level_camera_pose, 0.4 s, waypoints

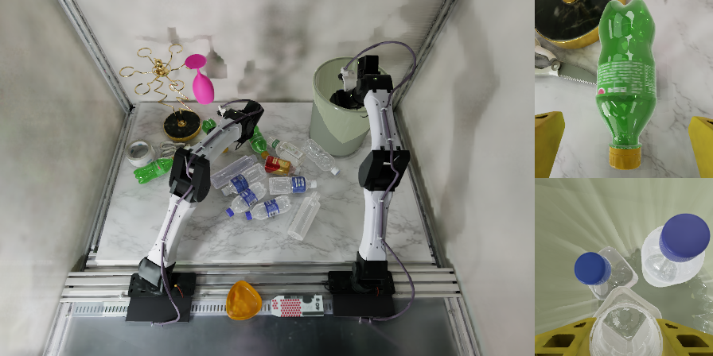R 263 773 748, -24 83 51, 96 11 27, 34. L -163 883 697, -52 70 49, 82 26 50, 83. Camera 965, 1 87 50, 100 -1 0
R566693437476583551596511527034 L459721424448570549582526550083

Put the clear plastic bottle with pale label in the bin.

R563695435472584547595515529023 L459719425447568550582527551085
